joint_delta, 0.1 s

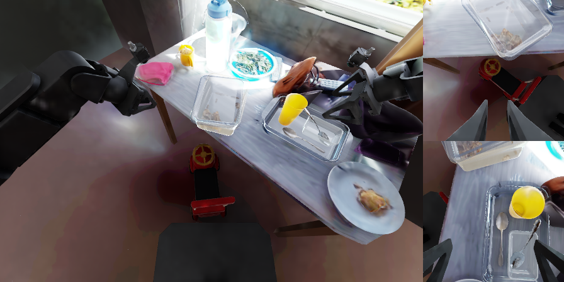R joints -24 53 17 -93 -68 41 71, 533 -307 228, 31 48 -82, 82 -57 -1, 95. L joints 33 -47 -38 114 59 0 -70, 530 181 237, 40 -41 -82, -71 -71 1, 22. Torso joints 53. Base. Camera 217 23 572, 50 -1 -86, -1 -100 1

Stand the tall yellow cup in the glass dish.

R503517508488497492484501 L500500500500500500500501 B500500500
